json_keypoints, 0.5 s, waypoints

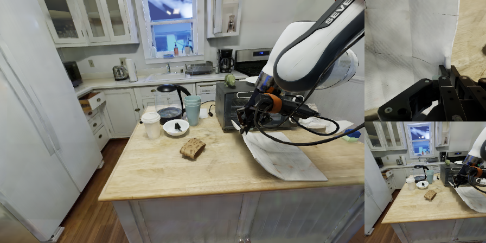R 529 7 105, 30 9 -95, 64 72 27, 9. Camera 293 475 404, 71 -54 -45, -63 -78 -6
{"arm": {"points": [493.1, -3.7, 219.4, 519.5, -3.4, 101.5, 537.9, 17.3, 109.2]}}

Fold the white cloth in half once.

{"arm": {"points": [429.7, -65.5, 246.7, 481.8, -42.3, 140.7, 492.8, -29.0, 150.9]}}
